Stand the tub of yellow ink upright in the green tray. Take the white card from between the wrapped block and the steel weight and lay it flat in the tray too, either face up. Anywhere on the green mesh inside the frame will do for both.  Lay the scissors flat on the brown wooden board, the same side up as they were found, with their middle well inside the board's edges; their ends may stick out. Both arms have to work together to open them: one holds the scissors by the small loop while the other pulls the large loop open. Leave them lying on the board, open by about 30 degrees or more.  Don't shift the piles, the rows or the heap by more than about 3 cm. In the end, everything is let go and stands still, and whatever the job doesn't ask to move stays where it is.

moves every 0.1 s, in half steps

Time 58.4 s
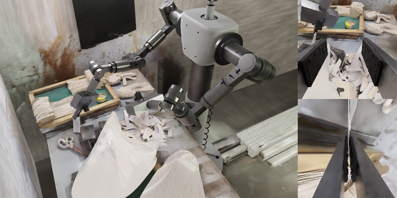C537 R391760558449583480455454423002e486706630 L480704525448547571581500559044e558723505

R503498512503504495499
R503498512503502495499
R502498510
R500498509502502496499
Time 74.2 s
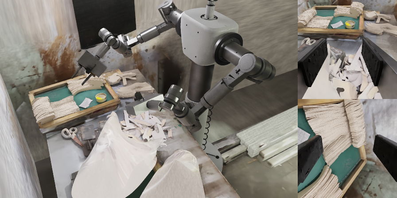C537 R390721598433566465430428498066e464716684 L480704525448547571581500559044e558723505

R418484436455538483500e528506396
R426508433456540476500e535502386
R443538430456540472500e543498383
R469572421462536468500e553496386
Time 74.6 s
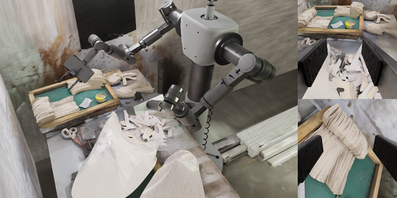C537 R374725584434566463425449542066e472716661 L480704525448547571581500559044e558723505

R499600411468530465500e556490389
R533618400474524463500e560486398
R561622396480520464500e560482409
R581614397487512467500e554482424
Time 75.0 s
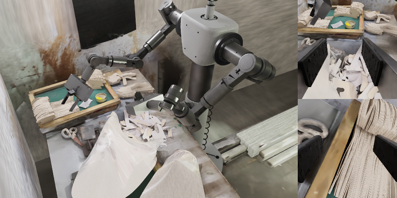C537 R382750564447575462425479562066e484713640 L480704525448547571581500559044e558723505

R585594408491506473500e547484440
R572568428492504480500e536488457
R548540456496500489500e523492476
R519516483e507496490
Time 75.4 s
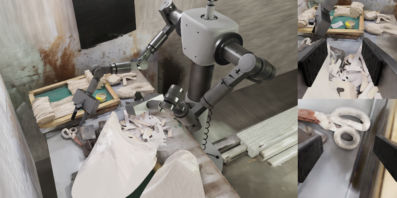C537 R395763551456580459424491565066e491711632 L480704525448547571581500559044e558723505

R504504495
hold
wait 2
R495506497e493494501
R483518489499496497500e474480503
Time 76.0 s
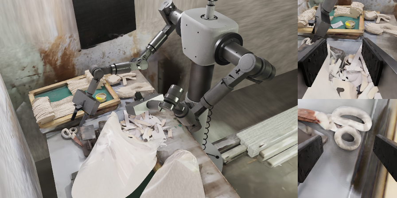C537 R394765550456580459424491564066e489709632 L480704525448547571581500559044e558723505

R475528483498494495500e455466505
R468528483495494496500e449460509
R474522485495494496500e454462509
R484512492e468472507
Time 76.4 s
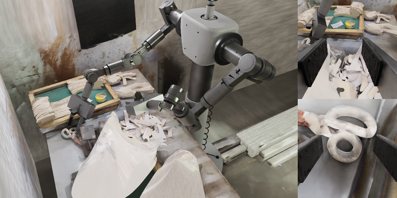C537 R389771547461581456421495561066e480702633 L480704525448547571581500559044e558723505

R493502497e488490503
hold
hold
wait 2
R500502500
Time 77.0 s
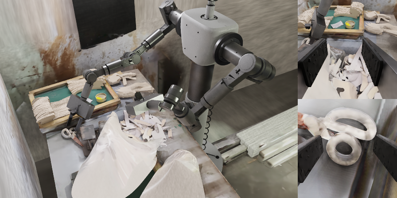C537 R388771547461581455421495561066e479701633 L480704525448547571581500559044e558723505

R500504500
R500506500
R501506498
R501504498500498500500
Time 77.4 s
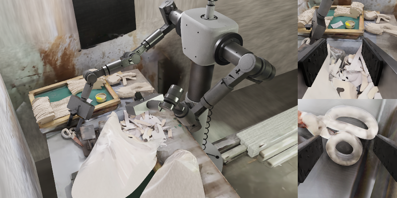C537 R388772546461581455421495561066e478701634 L480704525448547571581500559044e558723505

R499504497
R498504499
R500502500
R500504500
